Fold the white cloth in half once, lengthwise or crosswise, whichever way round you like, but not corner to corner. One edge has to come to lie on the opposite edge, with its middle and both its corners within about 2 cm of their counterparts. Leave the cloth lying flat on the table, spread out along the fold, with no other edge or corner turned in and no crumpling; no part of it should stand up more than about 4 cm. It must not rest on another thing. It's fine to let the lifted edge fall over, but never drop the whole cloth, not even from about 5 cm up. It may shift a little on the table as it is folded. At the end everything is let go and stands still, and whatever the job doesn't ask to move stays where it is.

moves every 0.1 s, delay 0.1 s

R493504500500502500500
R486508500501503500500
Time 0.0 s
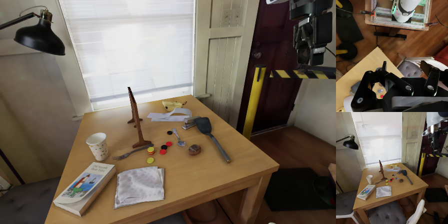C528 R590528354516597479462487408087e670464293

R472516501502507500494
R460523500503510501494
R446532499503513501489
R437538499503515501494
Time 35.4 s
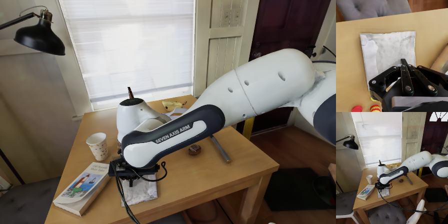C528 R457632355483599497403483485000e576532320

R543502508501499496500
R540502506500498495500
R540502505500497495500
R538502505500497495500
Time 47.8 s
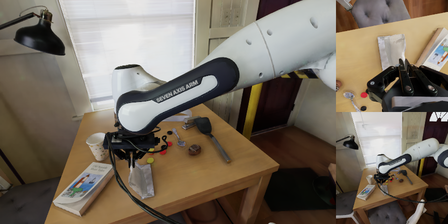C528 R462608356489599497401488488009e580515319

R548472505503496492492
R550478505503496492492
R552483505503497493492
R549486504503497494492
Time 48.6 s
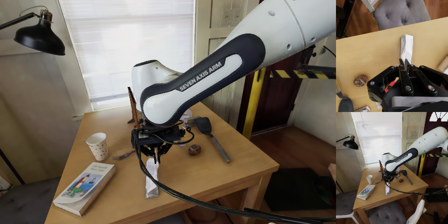C528 R485608359501600497401500488009e588499317

R515493503503496501492
R509492503503496501492
R504491503503496501492
R502490503503496501492
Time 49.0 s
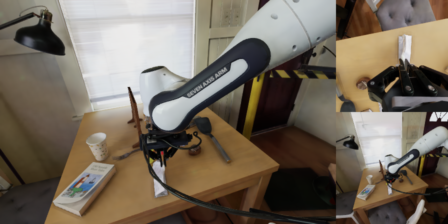C528 R490613359501600497401501488009e589497317

R500490503503496501492
R499491504503496501492
R498490504503497501492
R497489504503497501492
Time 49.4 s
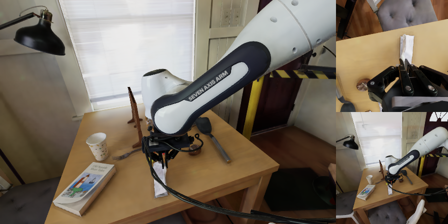C528 R491614359502600497401501488009e589497317

R496487504503497501492
R496487504503497502492
R495486504503496502492
R496486504503496501492
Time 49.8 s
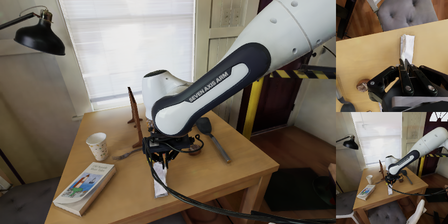C528 R491615359501600498401501487009e590497317

R497487503502497501492
R498488502
R499491501
R501496501
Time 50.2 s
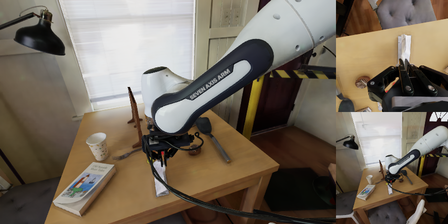C528 R490612359500600499401500485009e590497317

R502500500
R503502499
R503502499
R502502499
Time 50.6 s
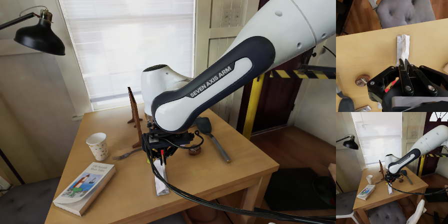C528 R490611360499600500401499485009e590496317

R502501499
hold
hold
hold
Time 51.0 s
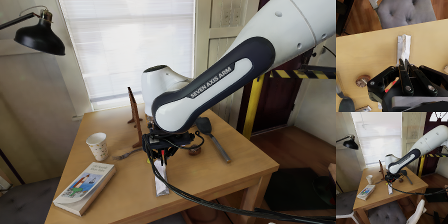C528 R490611360500600500401500485009e590496317

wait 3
R491498499
R484496497
R469492495
R456490493500500502492
R457494495
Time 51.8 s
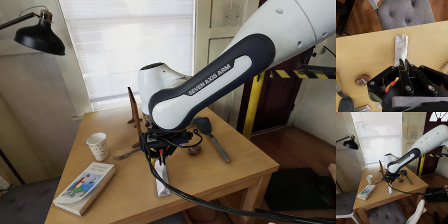C528 R487609358500600499401500483009e590497316

R454495494500502503492
R452494494499503503492
R455494495499504503492
R456486495499504504492
